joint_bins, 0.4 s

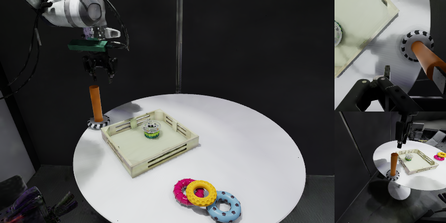R joints 9 25 22 -100 -9 123 0, 573 314 228, -1 2 -100, -58 82 2, 65. Camera 183 -475 548, 61 63 -49, 72 -70 -1

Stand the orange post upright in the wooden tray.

137 129 130 131 128 125 143 189
